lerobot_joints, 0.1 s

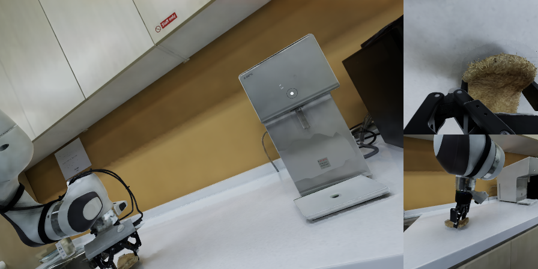R joints 47 20 -13 -127 24 162 -32, 516 345 22, 20 21 -96, -72 69 0, 65. Camera 43 -295 283, 93 37 3, 34 -83 -44
{"j1.pos": 47.4, "j2.pos": 20.0, "j3.pos": -12.7, "j4.pos": -126.7, "j5.pos": 24.1, "j6.pos": 162.4, "j7.pos": -32.2, "grip.pos": 77}

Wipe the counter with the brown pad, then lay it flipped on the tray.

{"j1.pos": 48.5, "j2.pos": 25.4, "j3.pos": -11.2, "j4.pos": -119.1, "j5.pos": 22.4, "j6.pos": 159.7, "j7.pos": -31.7, "grip.pos": 30}
